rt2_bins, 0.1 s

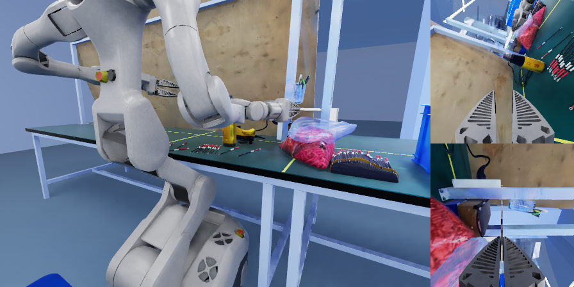R 598 -432 215, 93 -36 -1, 1 -1 100, 5. L 477 207 313, 72 -66 -21, -34 -7 -94, 41. Camera -435 -601 253, 84 50 -20, 51 -86 0

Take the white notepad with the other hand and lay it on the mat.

0 116 127 130 128 128 128 255 132 125 130 129 124 125 169
